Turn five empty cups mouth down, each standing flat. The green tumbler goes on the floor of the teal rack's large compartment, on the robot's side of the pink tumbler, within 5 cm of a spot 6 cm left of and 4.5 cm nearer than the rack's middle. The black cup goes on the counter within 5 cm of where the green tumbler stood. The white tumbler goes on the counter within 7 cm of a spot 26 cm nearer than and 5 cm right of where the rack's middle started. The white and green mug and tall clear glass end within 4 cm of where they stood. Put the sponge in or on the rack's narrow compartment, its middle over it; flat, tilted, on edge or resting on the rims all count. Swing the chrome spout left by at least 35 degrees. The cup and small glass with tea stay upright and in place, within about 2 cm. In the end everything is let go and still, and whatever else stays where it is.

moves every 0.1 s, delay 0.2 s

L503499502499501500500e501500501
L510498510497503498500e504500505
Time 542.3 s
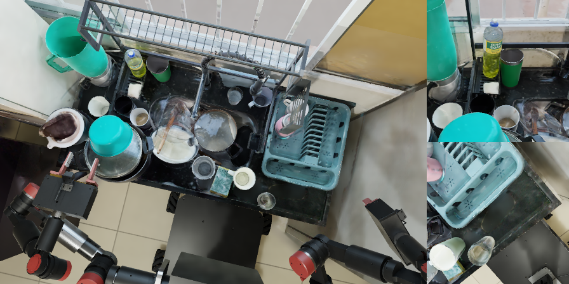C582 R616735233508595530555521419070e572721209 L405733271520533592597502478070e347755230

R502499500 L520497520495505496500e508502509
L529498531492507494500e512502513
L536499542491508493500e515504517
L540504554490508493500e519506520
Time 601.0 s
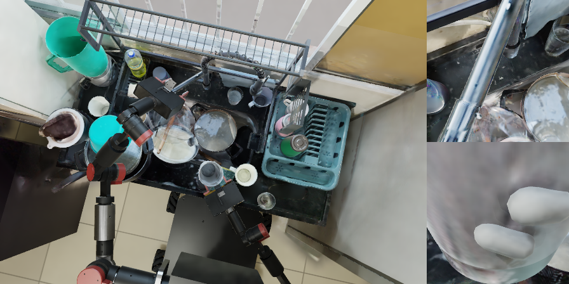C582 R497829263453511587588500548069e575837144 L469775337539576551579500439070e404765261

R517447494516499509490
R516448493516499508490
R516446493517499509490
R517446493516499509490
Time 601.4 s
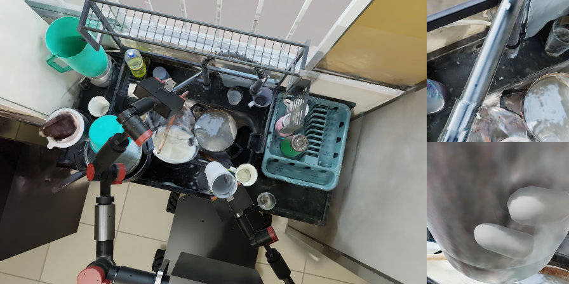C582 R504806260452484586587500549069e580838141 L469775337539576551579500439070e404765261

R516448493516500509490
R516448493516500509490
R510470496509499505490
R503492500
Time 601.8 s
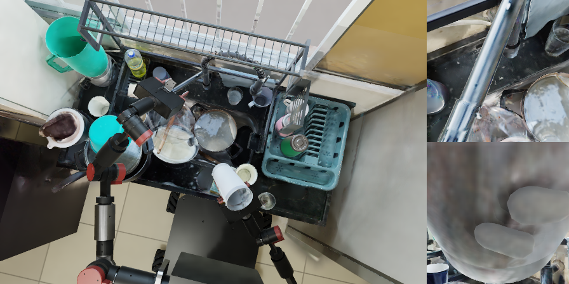C582 R511783258455457578587500550069e581839143 L469775337539576551579500439070e404765261

R500499500
hold
hold
hold
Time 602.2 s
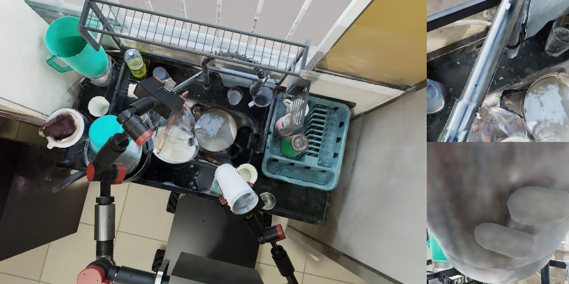C582 R513779257456452576586500550069e582839144 L469775337539576551579500439070e404765261

hold
R500500500509511483490
R500500500519522466490
R500500500521524463490
R500500500521524464490
R500500500521524463490
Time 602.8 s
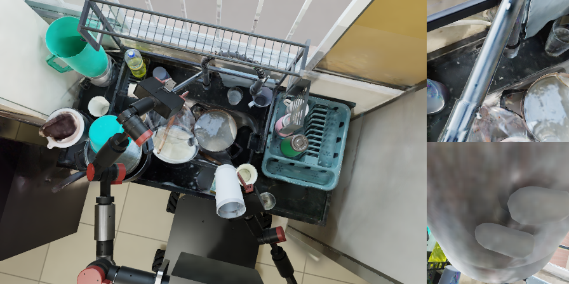C582 R513779257456452576588463528069e581838143 L469775337539576551579500439070e404765261

R500500501521524463490
R500500501521524463490
R500500500521524463490
R500500500512513480490
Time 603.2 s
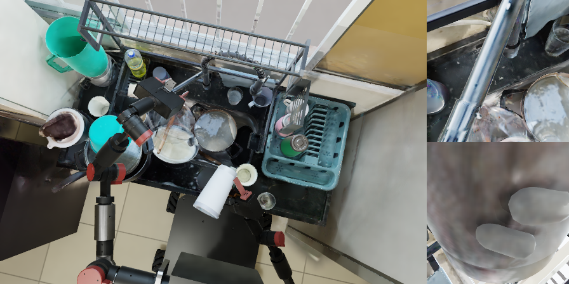C582 R513778258456452576554418479069e578838142 L469775337539576551579500439070e404765261

R500500500502503496490
hold
hold
hold
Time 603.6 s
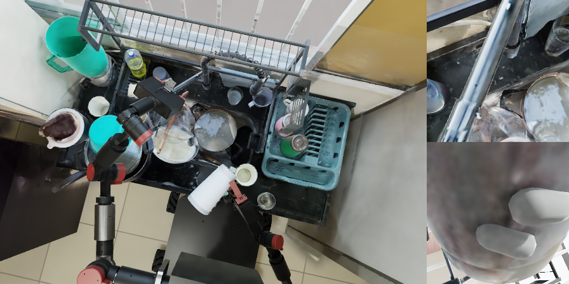C582 R513778257456452576527412460069e576838141 L469775337539576551579500439070e404765261

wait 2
R503501501500502499490e500500499
R512505505500508495490e499500494
R525510509500516490490e497499489
R539514511500524485490e495499483
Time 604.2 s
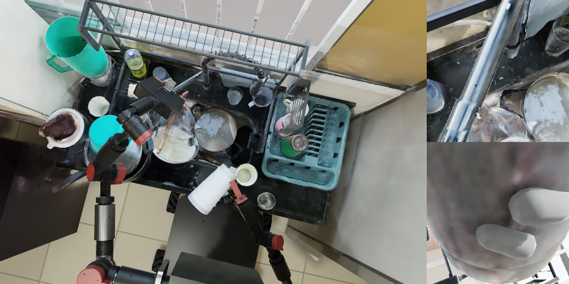C582 R514779258458453577524412459069e576838140 L469775337539576551579500439070e404765261

R553516510499530481490e495498480
R567515505498535478490e493497476
R579515498495538477490e492495473
R591511488493541475490e492494472
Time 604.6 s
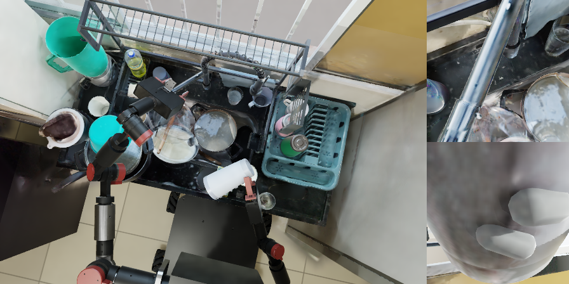C582 R534784262479460589484411457069e574837133 L469775337539576551579500439070e404765261

R597509476492541475490e492492471
R597506465490541477490e492491472
R593502455489540478490e492491475
R584499448489537481490e493490476
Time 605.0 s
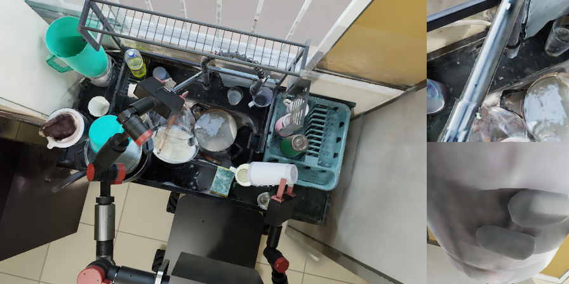C582 R574788255524470592434425493069e571834121 L469775337539576551579500439070e404765261

R573497446489534484490e494491479
R557496450490528487490e495492483
R539496461492520491490e497494487
R522498476495512495490e498496493
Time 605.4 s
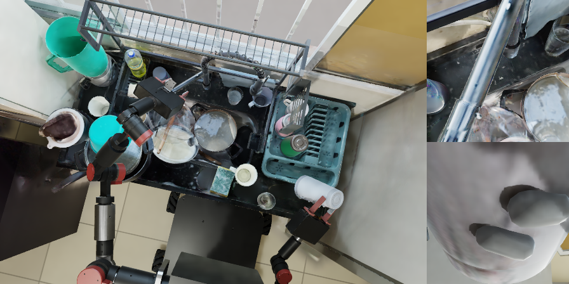C582 R608788234562471573426448542069e569830112 L469775337539576551579500439070e404765261

R507499492498504498490e499499497
hold
hold
hold
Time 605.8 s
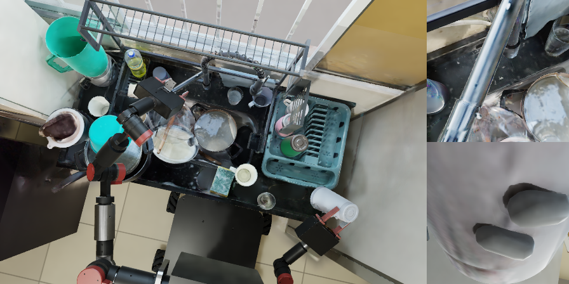C582 R617786225570471565430456556069e568829108 L469775337539576551579500439070e404765261

hold
R495506502498499497490e503499496
R481524507492496488490e511497486
R466546511486492480490e519494476
R462564508482489477490e522492473
R468566502483489479490e521491475
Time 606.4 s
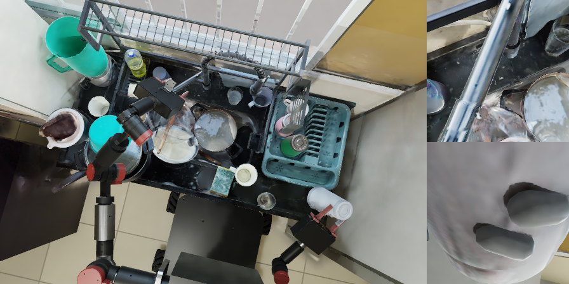C582 R611793227564468570423469555069e571828105 L469775337539576551579500439070e404765261

R480548498488492486490e514493484
R494519498496497495490e506497493
R499503499
hold
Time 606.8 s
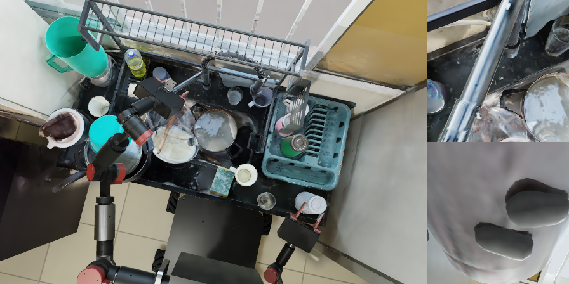C582 R599816228544470584412501547069e578825096 L469775337539576551579500439070e404765261

hold
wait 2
R501506500
R501512500
R500509500
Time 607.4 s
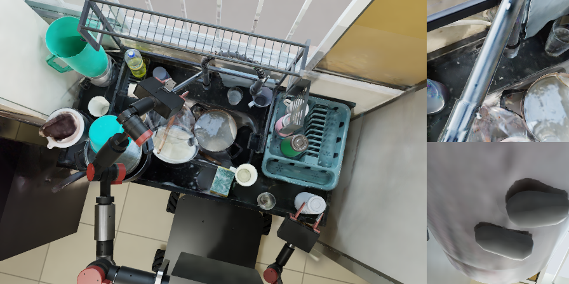C582 R599817228544470584412500547069e578825096 L469775337539576551579500439070e404765261

R500503500
hold
R500500500500500499514
hold
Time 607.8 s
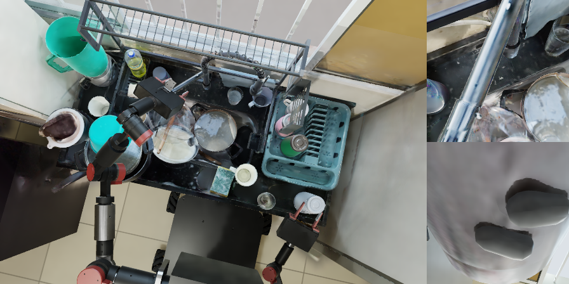C582 R599819228545470584412500547069e579826097 L469775337539576551579500439070e404765261

hold
hold
hold
hold
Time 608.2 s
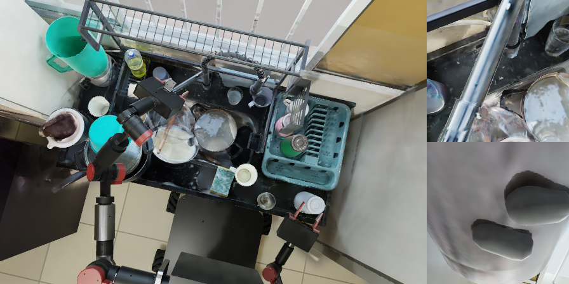C582 R599819228544469584412501547072e579825097 L469775337539576551579500439070e404765261

hold
R492489485
R483477469
R481474482500494503500
R482473500500489507500
R483470505501488507500
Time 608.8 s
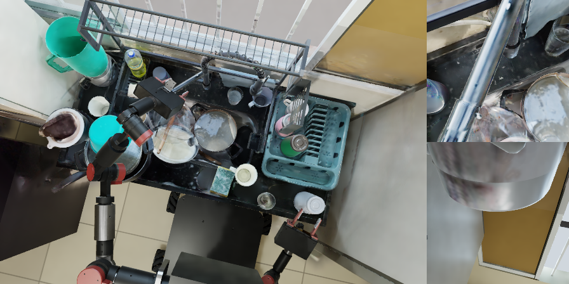C582 R595813221543469585411500546071e579821091 L469775337539576551579500439070e404765261

R482471505502489506500
R490484503501494503500
R498497501
hold
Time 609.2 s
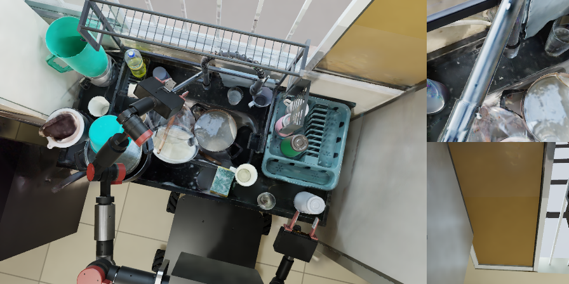C582 R589800223533470590405491532071e580818086 L469775337539576551579500439070e404765261

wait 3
R497500501500498500500e502500500
R488500504501493499500e508501499
R477503507501486498500e515501499
R468508508499480496500e522501498
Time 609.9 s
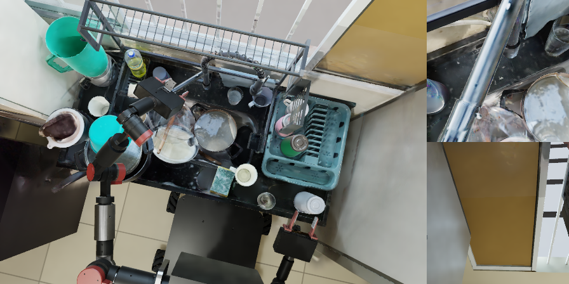C582 R587800223530471591404491528071e582818086 L469775337539576551579500439070e404765261

R463515507497477495500e527501498
R461524505494475495500e530501500
R463534501490475494500e532500500
R469543497486477493500e533499501
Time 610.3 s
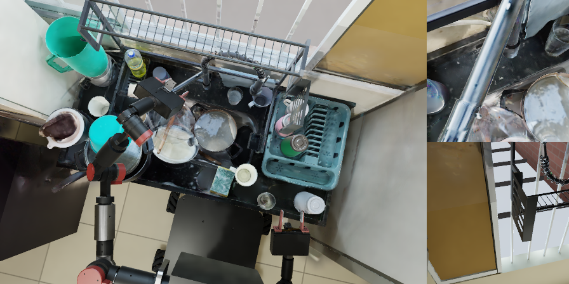C582 R573805226499473596400495498071e591818085 L469775337539576551579500439070e404765261

R478546495484481493500e532498502
R487547493484485493500e529498503
R496541493486489494500e524498503
R501531495489493496500e516498503
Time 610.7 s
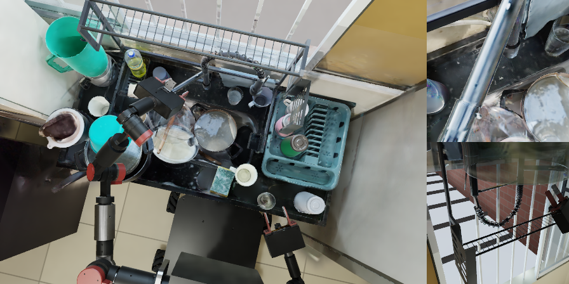C582 R561824225466495594406501466071e604818086 L469775337539576551579500439070e404765261

R502519497493496498500e509499502
R501507499e504499500
hold
hold
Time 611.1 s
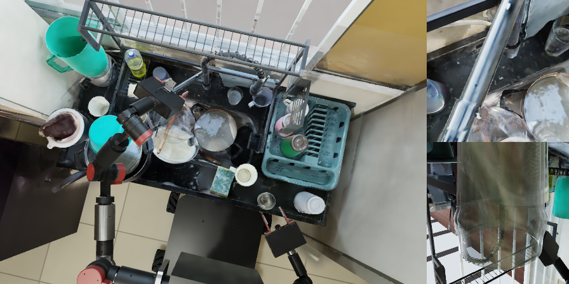C582 R561835223458509590409500458071e611818087 L469775337539576551579500439070e404765261

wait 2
R497501505
R495502510
R496501511
R495501511
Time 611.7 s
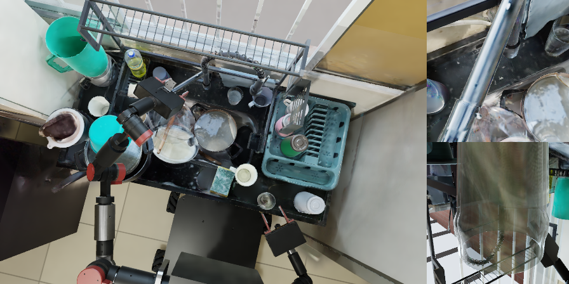C582 R560836225458510590410500457071e610819089 L469775337539576551579500439070e404765261

R494502512
R495502513
R495502513
R494502513
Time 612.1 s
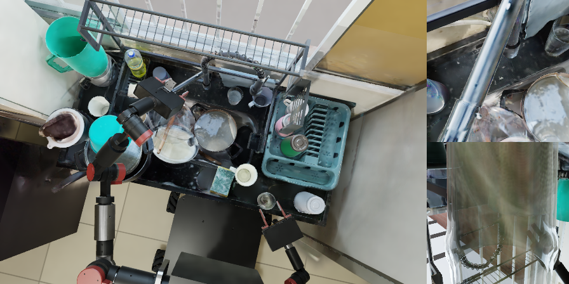C582 R558837230458510590410500457071e605823093 L469775337539576551579500439070e404765261

R494501513
R495501512
R497501506
hold
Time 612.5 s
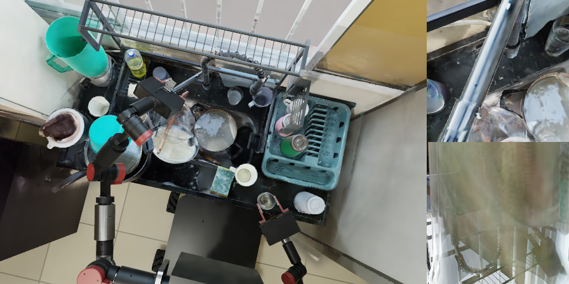C582 R555837235458510590410500457071e601826097 L469775337539576551579500439070e404765261

R500500500500500500460
R500500500500500500460
R500500500500500500460
R500500500500500500460
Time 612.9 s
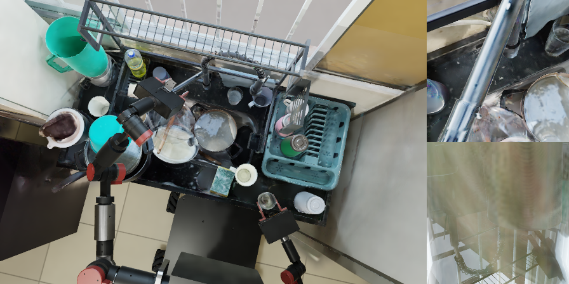C582 R555838236458509590410500457064e600827098 L469775337539576551579500439070e404765261

R500500500500500500460
R500494501
R500488500
R503477498507499503490
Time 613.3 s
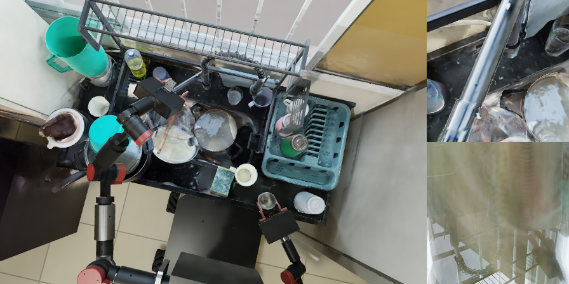C582 R555838236457510590410500457064e601827098 L469775337539576551579500439070e404765261

R506471496513498506490
R507470495514496507490
R506469495514496507490
R504482497508498503490
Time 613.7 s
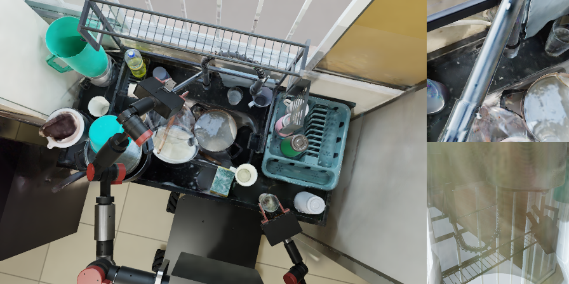C582 R556828235455497589411500455064e610826100 L469775337539576551579500439070e404765261

R501496499
hold
hold
R500500500490497521490
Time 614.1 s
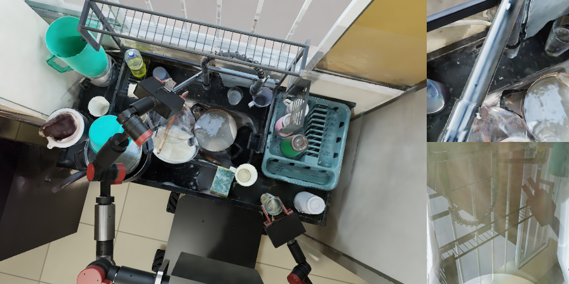C582 R557822234453486587412501453064e624825105 L469775337539576551579500439070e404765261

R500500500479493542490
R500500500476492546490
R500499500476492546490
R500500500476492546490
R501500500476492545490
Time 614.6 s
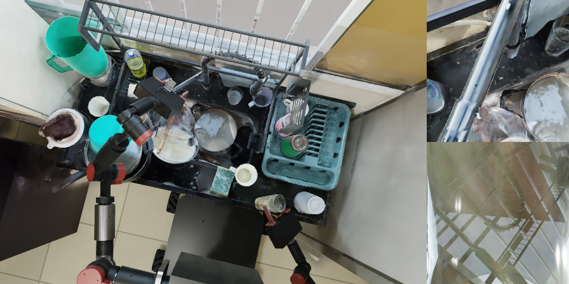C582 R557822234453486587435439455064e629824108 L469775337539576551579500439070e404765261

R501500501476492545490
R500500501476493545490
R500500500476493545490
R500500500477493545490
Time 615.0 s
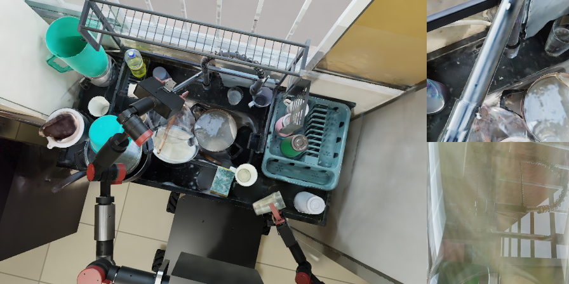C582 R557822234453486587499401484064e638821115 L469775337539576551579500439070e404765261

R500500500477493546490
R500500500477492545490
R500499500487495524490
R501499500498499504490e496501495
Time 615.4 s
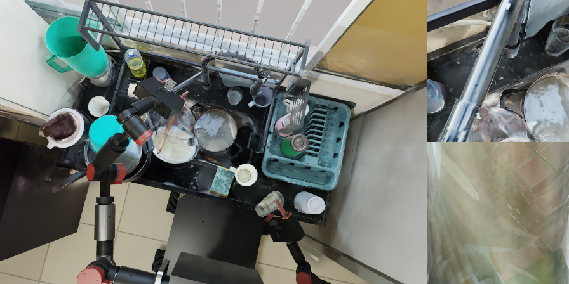C582 R557822234453486587565427523064e643820120 L469775337539576551579500439070e404765261

Re494503493
hold
hold
hold
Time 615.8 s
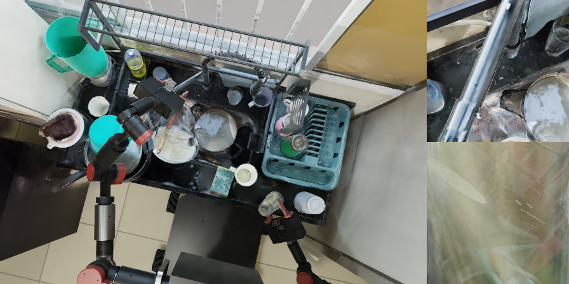C582 R557822234453486587572437529064e644819120 L469775337539576551579500439070e404765261

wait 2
R499502501498501502490e493504496
R497507505495502509490e479512489
R495513508491504516490e462519482
R495518510488507521490e447522476
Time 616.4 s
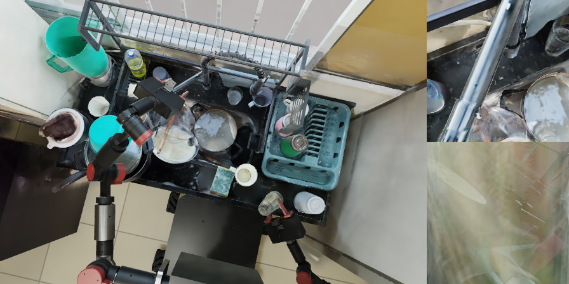C582 R557822235454485588575440529064e640821119 L469775337539576551579500439070e404765261

R496524511486508525490e437519474
R499527511485509525490e433514475
R500527509486509523490e437508478
R500522506489507520490e449503485
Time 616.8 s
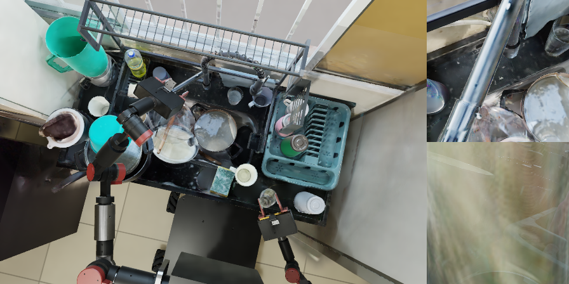C582 R555831239468490594592473529064e619829110 L469775337539576551579500439070e404765261

R500515502493505512490e468500491
R501506501497502504490e487499496
hold
hold
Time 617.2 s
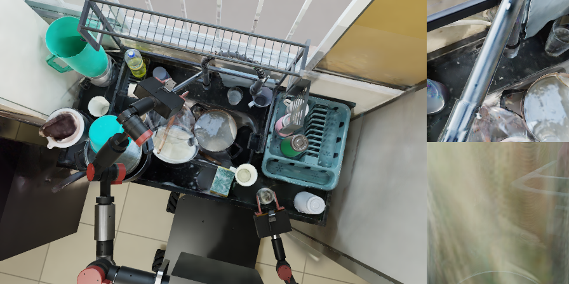C582 R555840241478498597597499522064e601830103 L469775337539576551579500439070e404765261

hold
hold
R500506500
R500512500
R499509499
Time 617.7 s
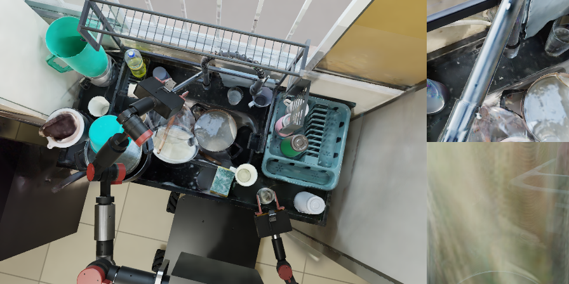C582 R556840241477498597597500523064e601830103 L469775337539576551579500439070e404765261

R499504500
hold
R500500500501500500514
R500500500500500500507
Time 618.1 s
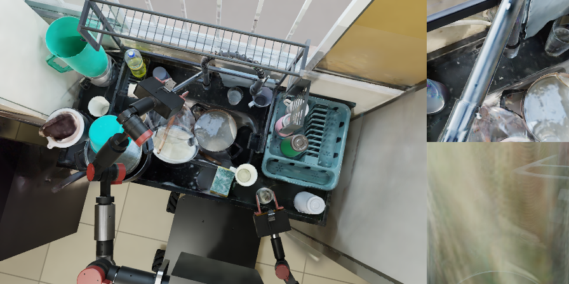C582 R555843241477498597597500523064e604831105 L469775337539576551579500439070e404765261

hold
hold
hold
hold
